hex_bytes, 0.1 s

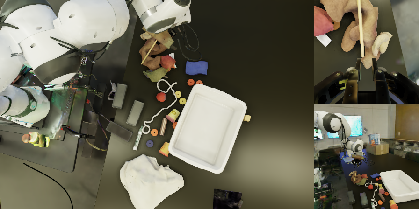R 12 997 509, -20 97 14, -80 -24 55, 23. Camera 1139, 0 99 16, 100 0 0

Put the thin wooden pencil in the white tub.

80180081280481080CBF9
